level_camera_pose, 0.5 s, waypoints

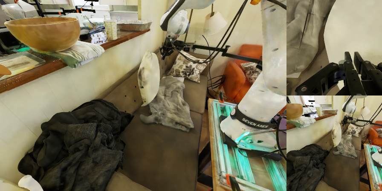R 177 362 962, -22 97 8, -96 -21 -18, 12. Camera 802, 1 63 78, 100 -2 0
R544590490478597508404479482012

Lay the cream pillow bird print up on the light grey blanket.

R564603482472595513404474486000
